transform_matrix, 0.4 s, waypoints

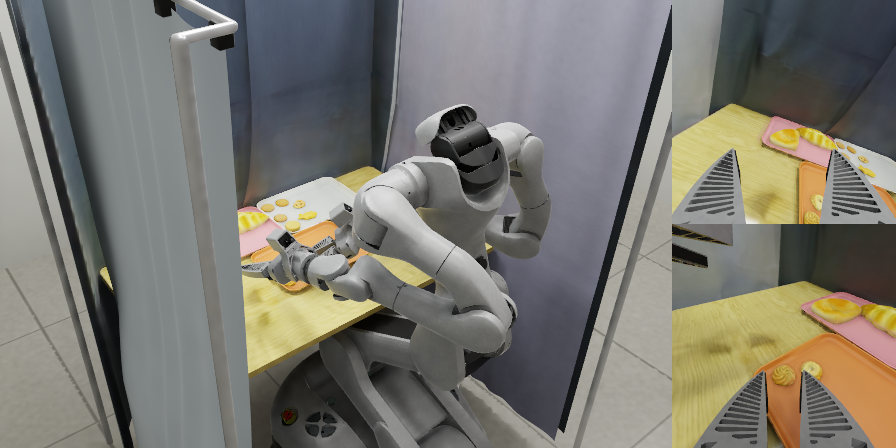R 373 110 59, 46 68 -57, 83 -56 0, 45. L 360 264 184, 94 1 -34, 12 -94 31, 119. Camera -851 1013 1235, 64 -53 -56, -64 -77 0
right matrix: 0.324 0.826 0.462 0.373 0.471 -0.564 0.678 0.110 0.820 -0.002 -0.572 0.059; gripper: 0.045
left matrix: 0.321 0.119 0.940 0.360 0.329 -0.944 0.007 0.264 0.888 0.307 -0.342 0.184; gripper: 0.119

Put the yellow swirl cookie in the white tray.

right matrix: 0.322 0.826 0.462 0.392 0.474 -0.563 0.677 0.138 0.819 0.001 -0.573 0.036; gripper: 0.044
